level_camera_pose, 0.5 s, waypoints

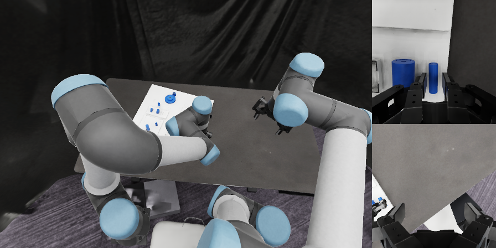R 319 657 404, -1 100 -2, 72 -1 -69, 85. L 79 924 479, 0 100 0, 97 0 -25, 24. Camera 963, 2 85 52, 100 -3 0
R580664351499600498572499431085 L520731370500600500597500475024

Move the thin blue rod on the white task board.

L519733369500600500597500474024
